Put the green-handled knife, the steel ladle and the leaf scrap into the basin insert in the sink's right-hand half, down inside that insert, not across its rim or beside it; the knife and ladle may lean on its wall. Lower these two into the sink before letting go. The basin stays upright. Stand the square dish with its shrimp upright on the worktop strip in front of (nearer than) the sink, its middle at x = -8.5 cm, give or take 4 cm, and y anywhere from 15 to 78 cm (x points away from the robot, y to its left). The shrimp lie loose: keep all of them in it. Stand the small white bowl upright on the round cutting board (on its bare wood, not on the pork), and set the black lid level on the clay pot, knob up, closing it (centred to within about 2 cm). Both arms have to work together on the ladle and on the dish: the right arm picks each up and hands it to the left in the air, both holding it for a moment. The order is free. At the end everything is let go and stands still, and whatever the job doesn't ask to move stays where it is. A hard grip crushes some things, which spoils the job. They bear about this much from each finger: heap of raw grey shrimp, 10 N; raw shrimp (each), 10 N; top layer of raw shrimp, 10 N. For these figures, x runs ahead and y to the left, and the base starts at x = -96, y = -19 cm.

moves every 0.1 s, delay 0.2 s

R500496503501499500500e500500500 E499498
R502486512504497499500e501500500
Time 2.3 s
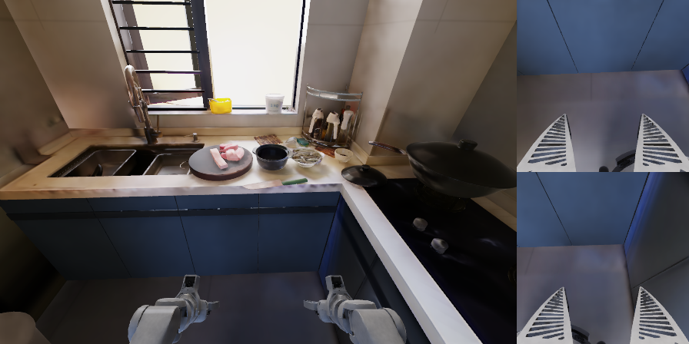C533 R561714350499586552600501500119e551608232 L447715351500588548600500501118e436609233 E500533

R504471524507495497500e501500499
R506455534510493495500e502500499
R505440541513490493500e503500499
R503428543514488492500e503500498
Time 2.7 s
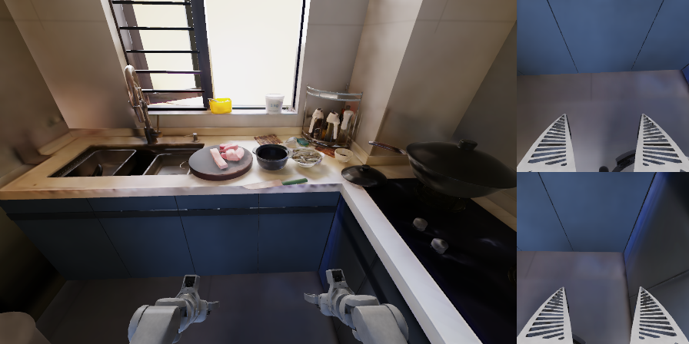C533 R563704358499581559600497507119e552609232 L447715351500588548600500501118e436609233 E500533

R502417541515487491500e503500498
R503409536515486489500e503500498
R502405529515487488500e503500497
R502404521514488487500e504500497
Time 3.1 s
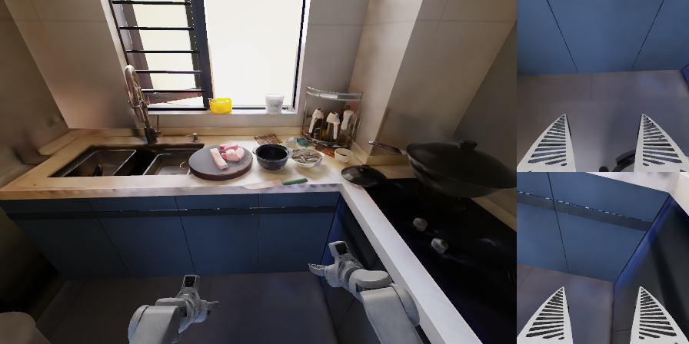C533 R566672375498568573595480522119e553609231 L447715351500588548600500501118e436609233 E500533

R504404512513489486500e504500497
R505408503512491486500e504500496
R506414495510493487500e503500496
R507422488508495488500e503500497
